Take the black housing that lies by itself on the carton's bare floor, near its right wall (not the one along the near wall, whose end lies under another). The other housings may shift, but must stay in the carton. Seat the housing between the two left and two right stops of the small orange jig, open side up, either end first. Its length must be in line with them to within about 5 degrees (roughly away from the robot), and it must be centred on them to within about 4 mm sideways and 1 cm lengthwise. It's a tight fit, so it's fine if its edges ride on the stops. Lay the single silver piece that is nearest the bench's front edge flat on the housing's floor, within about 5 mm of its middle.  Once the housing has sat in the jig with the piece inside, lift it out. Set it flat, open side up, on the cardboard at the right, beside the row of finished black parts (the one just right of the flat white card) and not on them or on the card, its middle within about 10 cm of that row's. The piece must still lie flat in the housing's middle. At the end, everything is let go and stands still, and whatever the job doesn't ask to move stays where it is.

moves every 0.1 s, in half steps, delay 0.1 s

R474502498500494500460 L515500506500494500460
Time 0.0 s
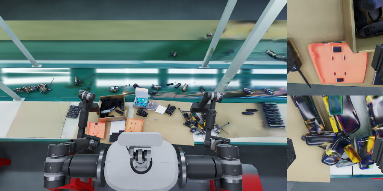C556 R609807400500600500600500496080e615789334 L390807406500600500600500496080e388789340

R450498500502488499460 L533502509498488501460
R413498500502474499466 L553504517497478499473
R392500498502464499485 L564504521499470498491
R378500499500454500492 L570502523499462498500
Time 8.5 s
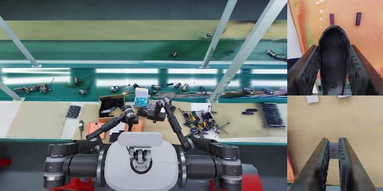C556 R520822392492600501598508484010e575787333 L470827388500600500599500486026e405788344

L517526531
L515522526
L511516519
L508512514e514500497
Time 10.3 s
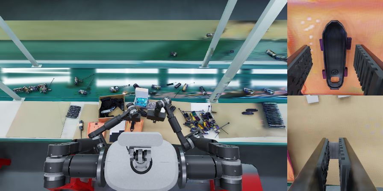C556 R520822392492600501598508484010e575787333 L473825394499600499599501485058e409785347

R472498499e492488514 L470442508502500499512
R444494499e473480517 L456450506
R414488497 L436456508500496500500
R387484494499498498500 L423460510
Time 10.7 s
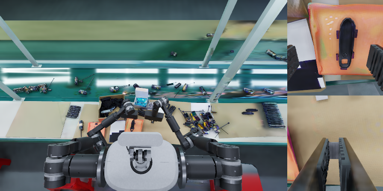C556 R511822392493600501598507483010e570783335 L465814395500600499599500486070e405784349

R372482491 L408464512502492499500
R367480491e418438525 L398466513502490499500
R382482492e433438528 L390480513500488500500
R400484496501496497500 L387492515500488500500
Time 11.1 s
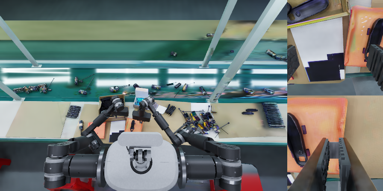C556 R486820390494600500598506483010e555774338 L445807398501600500600499492070e393784349

R427502497 L398498513501490502500
R447516495 L406500511501492502500
R477526499 L427500508
R495528503 L439502506500496500500e472504486
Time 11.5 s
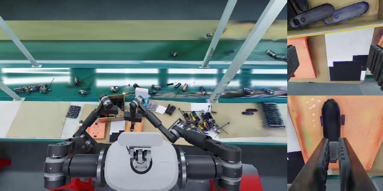C556 R473822389494600500599506485010e548766342 L426806400500600500600500497070e382784347

R500518500e510496510 L470500503e492506490
R500506500e509494511 L493502499
R503500505
hold
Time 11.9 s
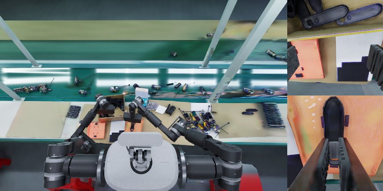C556 R473824389494600500599506485010e549765343 L422807400501600500600499498070e379785346

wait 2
R497514499
R494526497
R497528495
R498524497e509496509
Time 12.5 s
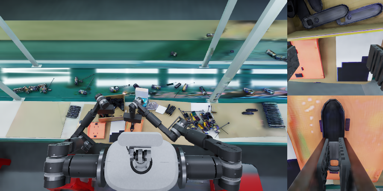C556 R473828390495600500599505484010e549765344 L422807400501600500600499498070e379785346

R500518500e512494514
R505512504
R504506503500502500532
R500502500500502500532
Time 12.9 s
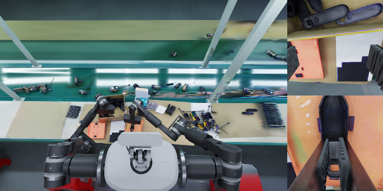C556 R473831389495600500599505485023e550765344 L422807400501600500600499498070e379785346

R500500500500500500518
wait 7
R499504498
R499508498
R498512497
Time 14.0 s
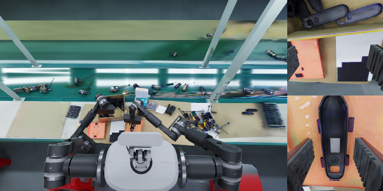C556 R472831389494600500599506484041e550765344 L422807400501600500600499498070e379785346

R498514497
R498512497e508494510
R500510496e510492513
R504504503502498499479
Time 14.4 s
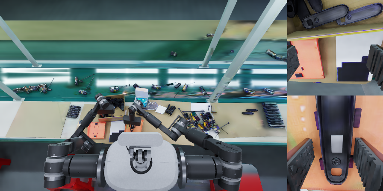C556 R472834388494600500599506484041e550765344 L422807400501600500600499498070e379785346

R504502503502498499479
R500500500500500500491
R500500500500500500494
R500500500500500500494
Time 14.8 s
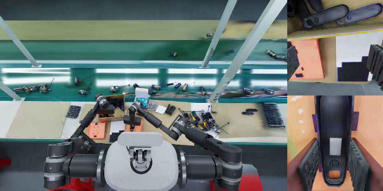C556 R472834388494600500599506485027e551765345 L422807400501600500600499498070e379785346

R500500500500500500494
R500500500500500500504
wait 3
R500488500
R501478502
R507462505
R513448507
R538450520499500498500
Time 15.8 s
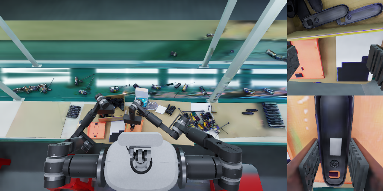C556 R473829388495600500599505485027e553764347 L422807400501600500600499498070e379785346

R559456529e553492537
R589468542499500498500e575498541
R612478554498498497500
R621482557495498496500
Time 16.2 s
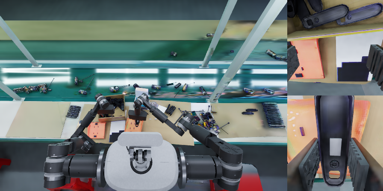C556 R490820395496600497599504486027e565764354 L422807400501600500600499498070e379785346

R622480556
R622480556498500497500
R624480555
R622478556
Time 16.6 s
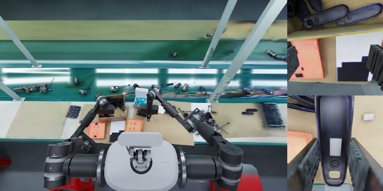C556 R514816406498600495599502488027e582763359 L422807400501600500600499498070e379785346

R622480556
R618480551
R614480549
R593484540e549496502
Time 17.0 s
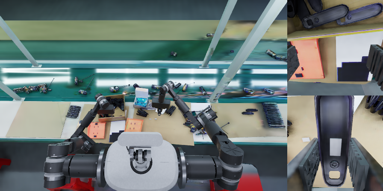C556 R537812416498600495599501488027e597761362 L422807400501600500600499498070e379785346

R573488533e534498499
R534494516
R512498505
hold
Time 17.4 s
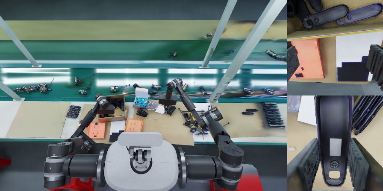C556 R546810420498600496599501487027e604761362 L422807400501600500600499498070e379785346

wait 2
R526512493500502500500
R552522487
R584536479497506499500
R601542476499510498500
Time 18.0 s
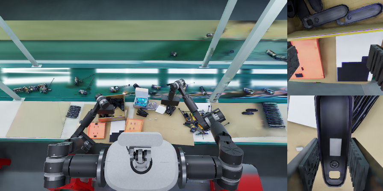C556 R553812418498600495599501486027e609763360 L422807400501600500600499498070e379785346

R591544479500510500500
R573544483500508500500
R550552486
R534562491e512530468
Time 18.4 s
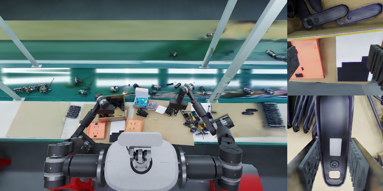C556 R570822415498600496598502480027e622769352 L422807400501600500600499498070e379785346

R517564493e497530474
R503566494
R500552496
R500538496
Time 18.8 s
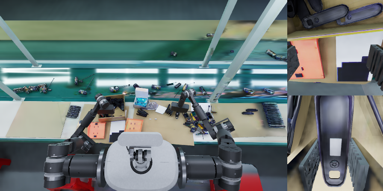C556 R573833414498600496598501480027e623773348 L422807400501600500600499498070e379785346

R499526498
R499520498
R499510498
hold
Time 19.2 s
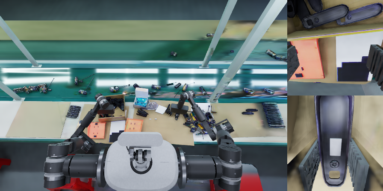C556 R573839414498600495598501480027e622775346 L422807400501600500600499498070e379785346

hold
hold
R500500500500500500514
R500500500500500500512
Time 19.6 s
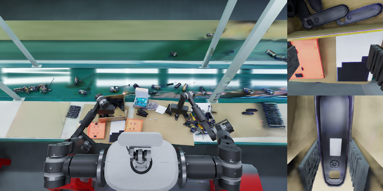C556 R573839414498600495598501480030e622775346 L422807400501600500600499498070e379785346

hold
hold
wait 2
R501480502
R502460503
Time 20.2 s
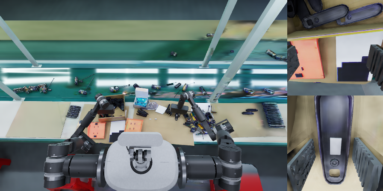C556 R573838413498600495598501480039e622774347 L422807400501600500600499498070e379785346

R502436508503500498532
R501418511505502497532
R502424512508502498517
R503436514508502498500
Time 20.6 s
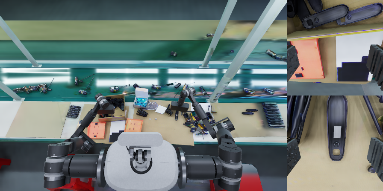C556 R572824415499600498598500480071e623771349 L422807400501600500600499498070e379785346

R502466508
R500488504
hold
hold
